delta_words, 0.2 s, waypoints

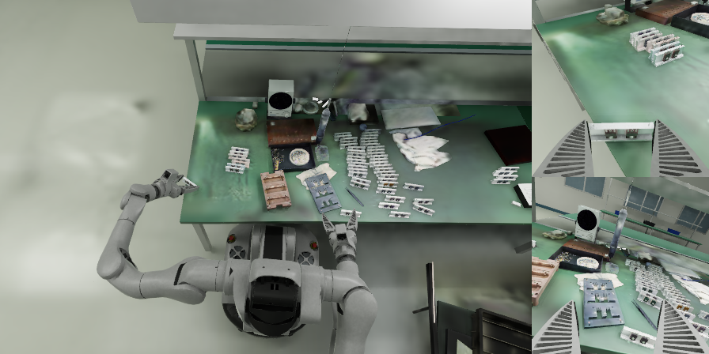R 330 1199 528, 8 37 93, 95 -30 3, 119. L -356 1349 755, 41 70 58, 81 1 -59, 95. Camera 1378, 2 86 51, 100 -2 0

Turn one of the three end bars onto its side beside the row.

R close 1 L right 3 up 28 away 1 tipaway 0 close 4
